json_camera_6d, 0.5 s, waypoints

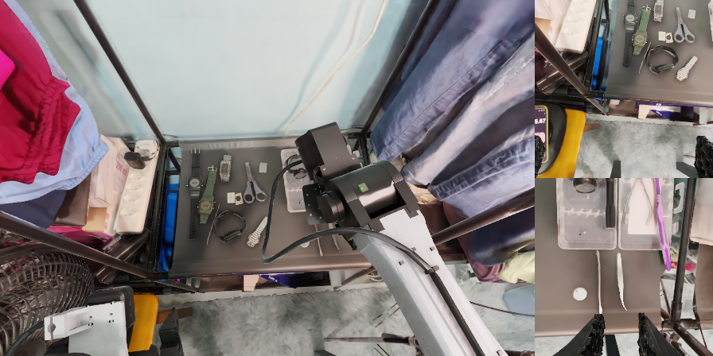R 124 42 586, 15 7 99, 98 -17 -13, 24. L -170 190 408, -7 -28 96, 99 -12 4, 94. Camera 754, 0 -41 -91
{"right": {"position": [0.124, 0.042, 0.586], "rotation": [-0.155, -0.984, 0.093, 0.977, -0.166, -0.135], "gripper": 0.024}, "left": {"position": [-0.170, 0.190, 0.408], "rotation": [-0.099, -0.952, -0.289, 0.992, -0.116, 0.043], "gripper": 0.094}}

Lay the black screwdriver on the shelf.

{"right": {"position": [0.128, 0.025, 0.658], "rotation": [-0.156, -0.974, 0.166, 0.931, -0.201, -0.305], "gripper": 0.023}, "left": {"position": [-0.177, 0.209, 0.403], "rotation": [-0.081, -0.941, -0.329, 0.993, -0.104, 0.053], "gripper": 0.094}}
